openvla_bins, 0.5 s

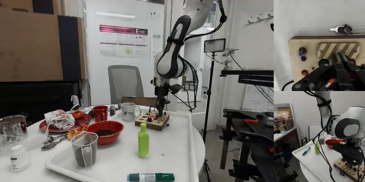R 135 135 756, 0 99 17, -45 16 -88, 0. Camera 322, 1 -98 -18

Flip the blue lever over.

144 126 147 128 128 128 0
